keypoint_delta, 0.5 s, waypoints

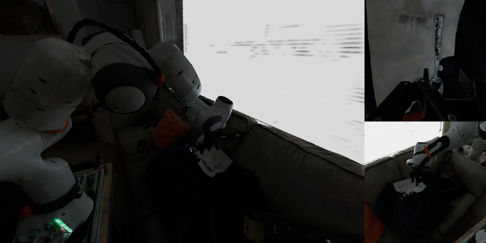R 120 535 672, -16 96 24, -83 0 -55, 52. Camera 969, -1 46 89, 100 2 0

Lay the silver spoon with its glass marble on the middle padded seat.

R491588515481500484521500510
